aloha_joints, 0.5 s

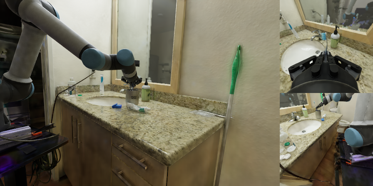R joints -251 -66 101 -129 -31 -83, 527 -457 145, 82 25 -51, 27 -96 -4, 9. Camera -273 -846 222, 91 39 -15, 40 -92 4
[-4.374, -1.145, 1.756, -2.258, -0.541, -1.441, 0.11]

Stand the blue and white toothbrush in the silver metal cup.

[-4.376, -1.134, 1.774, -2.275, -0.545, -1.447, 0.00]
